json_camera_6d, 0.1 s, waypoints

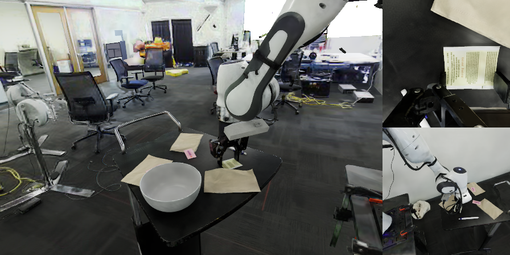R 132 119 792, 4 90 43, -93 19 -31, 63. Camera 449, -5 -91 -41
{"arm": {"position": [0.132, 0.119, 0.792], "rotation": [0.362, 0.389, -0.847, -0.931, 0.192, -0.309], "gripper": 0.063}}

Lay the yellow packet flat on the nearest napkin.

{"arm": {"position": [0.130, 0.095, 0.748], "rotation": [0.361, 0.376, -0.853, -0.931, 0.196, -0.307], "gripper": 0.023}}
